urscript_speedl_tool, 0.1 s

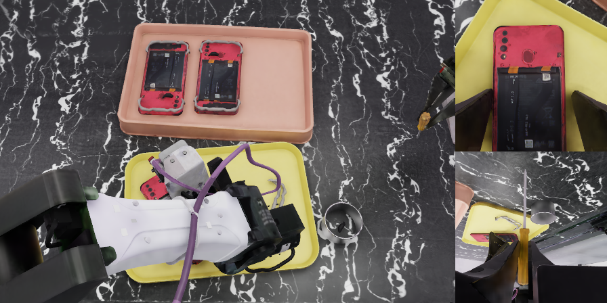R 297 553 326, -19 97 -14, 56 -1 -83, 10. L -67 688 235, -48 58 66, 81 0 59, 90. Camera 710, 0 90 44, 100 0 0

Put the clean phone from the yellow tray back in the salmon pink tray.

speedl(in_tool([0.000, 0.000, 0.000, 0.00, 0.00, 0.00]), a=5) # right
rq_move(255) # right
speedl(in_tool([0.011, 0.016, 0.003, -0.10, 0.05, -0.03]), a=5) # left
rq_move(0) # left
